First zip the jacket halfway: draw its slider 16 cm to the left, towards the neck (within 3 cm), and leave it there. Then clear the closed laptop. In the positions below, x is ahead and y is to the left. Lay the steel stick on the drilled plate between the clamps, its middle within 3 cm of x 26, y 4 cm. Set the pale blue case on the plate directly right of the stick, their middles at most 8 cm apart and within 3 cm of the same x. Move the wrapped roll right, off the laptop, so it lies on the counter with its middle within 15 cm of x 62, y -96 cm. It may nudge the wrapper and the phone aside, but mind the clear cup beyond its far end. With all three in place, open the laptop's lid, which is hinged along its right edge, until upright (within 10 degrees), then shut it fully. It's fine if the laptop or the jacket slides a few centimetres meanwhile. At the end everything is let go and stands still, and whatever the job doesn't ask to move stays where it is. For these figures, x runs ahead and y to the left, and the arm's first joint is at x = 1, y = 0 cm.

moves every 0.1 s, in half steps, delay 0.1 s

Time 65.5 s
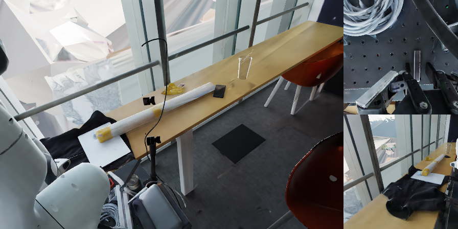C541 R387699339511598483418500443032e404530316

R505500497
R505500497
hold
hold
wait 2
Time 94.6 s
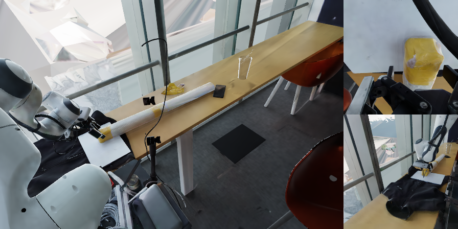C541 R391701447538590521449502586086e384565347

R500526516
R500526516
R500526514
R500526514
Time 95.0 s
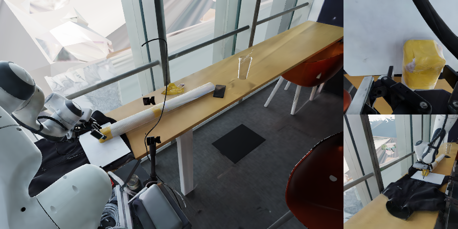C541 R392704448538590521449502586086e383568349

R500526514
R500522514
R498516512
R496512512
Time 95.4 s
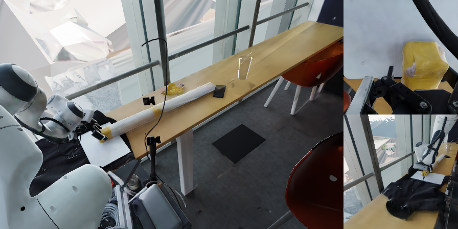C541 R392707449538590521449502586086e383570350

R495508509
R495506509
R495506507
R497506506
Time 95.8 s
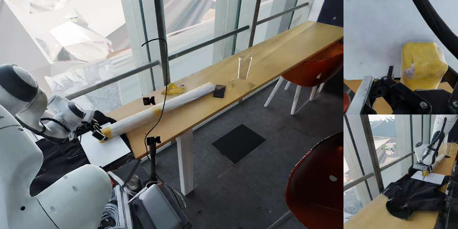C541 R392707449538590522449501586086e383570350

R499504504
hold
hold
hold
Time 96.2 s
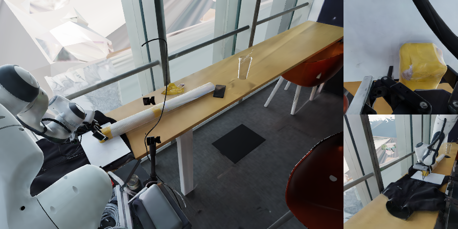C541 R392708450536590522448500585086e383571351

hold
hold
R500500498498500500460
R500500498498502500460
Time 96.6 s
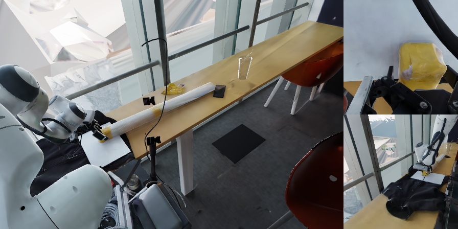C541 R392708450536591522447500585085e383571351

R500500498500502500460
R502498498500502500460
R500498498500500498460
R502500498500500498460
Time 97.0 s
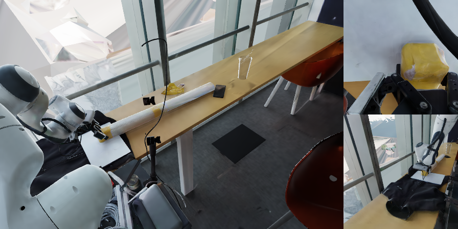C541 R392708450536591522448500585062e384571351

R502500498500500498460
R502500498500500498460
R502500498500500498460
hold
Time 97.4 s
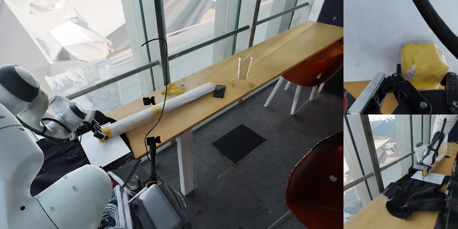C541 R392708450536591522448500585061e384571351

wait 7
R506488501500498500490
R510474504500494500490
R533474523500488500490
R556474541500484500490
R558474545500484502490
R567476561502484502490
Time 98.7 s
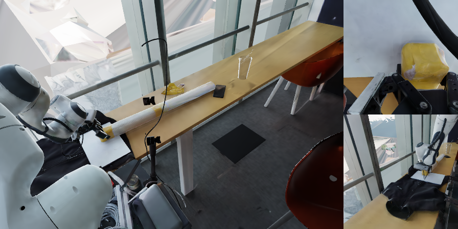C541 R395708451537590522445502584061e385571351

R568478569501482504490
R554480567503482505490
R553482575503484505490
R554484581505484507490
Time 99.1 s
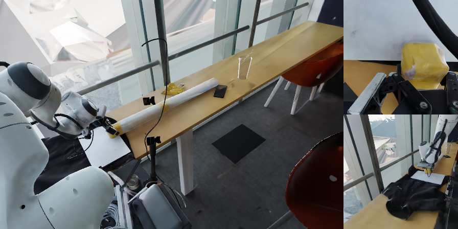C541 R407707456537590523441503581060e390571355

R545484576505484507490
R550486581505486507490
R556486586505488505490
R546484580505490505490
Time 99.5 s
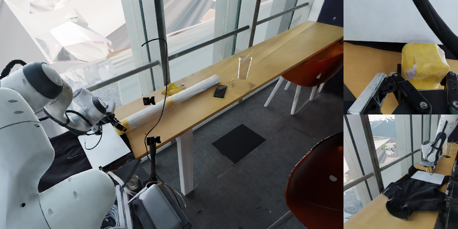C541 R416707463536590524439504579060e396574360

R552484585505492505490
R556486586505494505490
R549484578505494505490
R556486582503496505490
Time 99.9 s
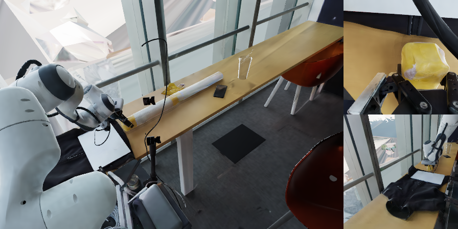C541 R425708471535590525437503578060e401577364

R560486582503496505490
R551486575503496505490
R548492572503496507490
R540496567503498507490
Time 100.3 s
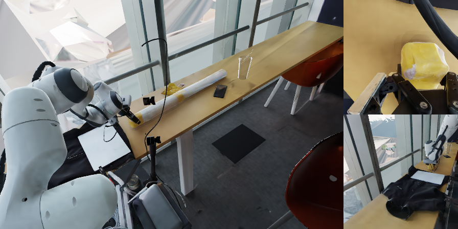C541 R434709478535590525437503577060e407582368

R535498562503498507490
R524496554503498507490
R519496547503498507490
R515494545503498507490
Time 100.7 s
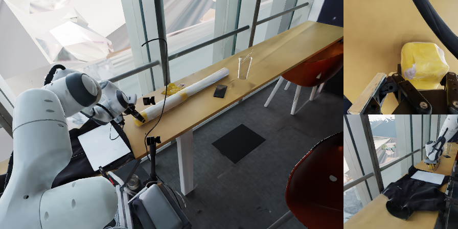C541 R439711483535590525437503577060e412587370

R516492543503498507490
R516490541503498507490
R517494537503498507490
R517496535503498505490
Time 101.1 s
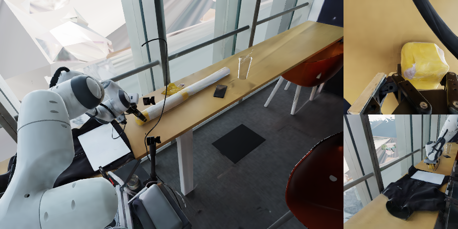C541 R441712485535590525437503577060e413590371

R517500533503498505490
R513500530503498507490
R512500526503498507490
R509500522503498507490
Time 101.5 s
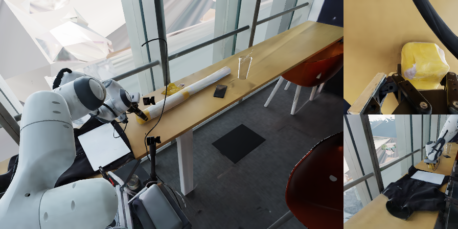C541 R443712487535590526437503577060e415592372

R507500519501498506490
R505500517501498506490
R505500517501498506490
R504500515501498504490
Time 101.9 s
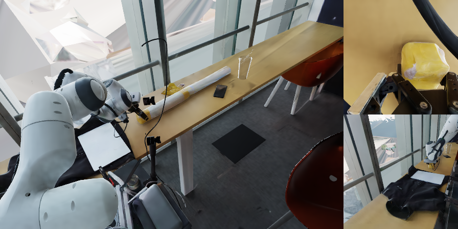C541 R443712488535590526437502577060e415592372

R502500512
R500500510
R501500506
hold
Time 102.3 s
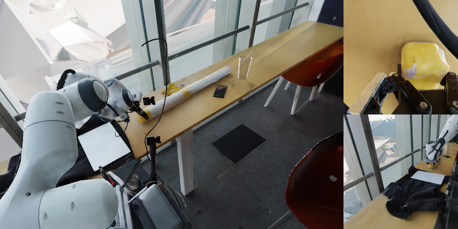C541 R444712490533590526437501577060e417593373

hold
hold
hold
hold
R496500499500498500528
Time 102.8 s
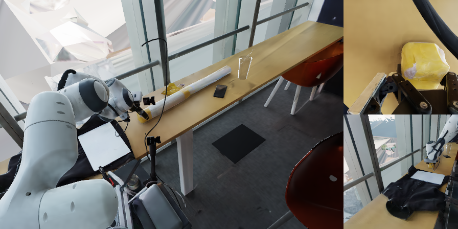C541 R444712490533591527436501577060e417593373

R496500499500498500528
R496500499500498500528
R498498500502502502521
R502498500502502502512
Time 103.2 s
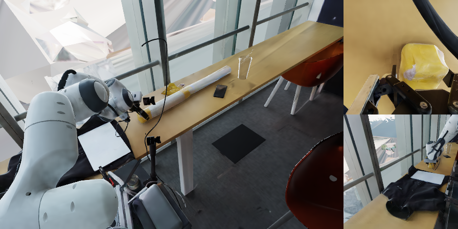C541 R443713490533591527435501576080e417594373

hold
hold
hold
hold
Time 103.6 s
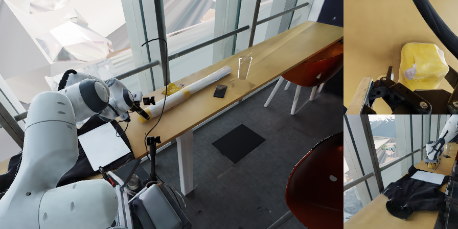C541 R444713490533591527435501576088e417594373

R498498498
R498498498
R498498498
R498498498
R501498496
R501498496
R501498496
R501498496
R501498496
R501498496
R501498496
R501498496
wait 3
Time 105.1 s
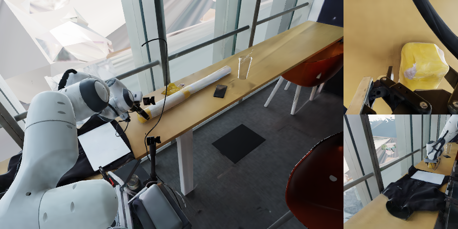C541 R444712490532591527436500577088e417593373

hold
hold
hold
R483458489
R469418477
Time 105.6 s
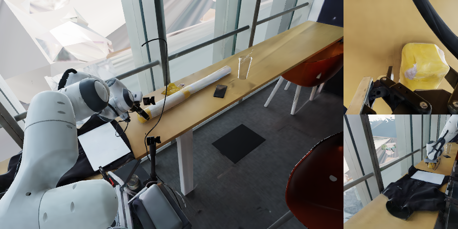C541 R444712490532591527436500577088e417592372

R455390461
R449376448
R446396433494492489500
R447422423489484482500
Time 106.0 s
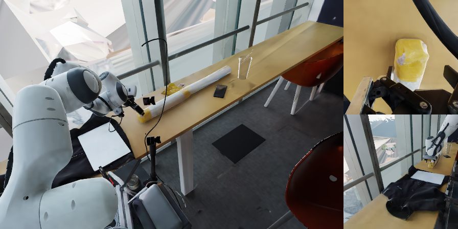C541 R436699488531591529435498576088e413581369

R446456415484476475495
R447478413480470471495
R446492417479466466494
R447496421479464466500
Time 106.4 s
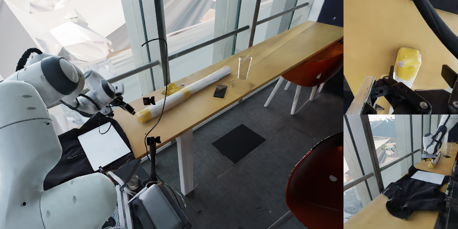C541 R425692477535589527426509567083e404570362

R468494446486474474500
R469492451486474474500
R469490451484470471500
R481486465488476474500
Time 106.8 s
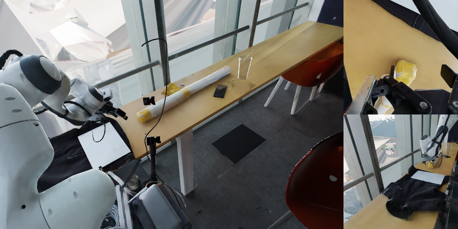C541 R416694467541587526419522554081e396567357

R470486459486472474494
R462486456484468471494
R473486467488474476495
R467486463486472474500
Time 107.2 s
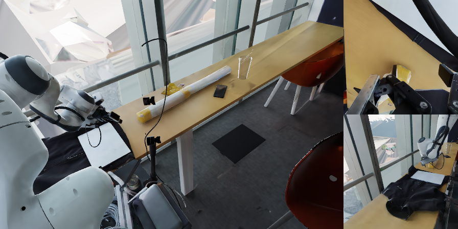C541 R409695460546584527415533542075e391566353

R462486460487468470500
R474484472488472474500
R465484466488470472494
R461484464487468470494
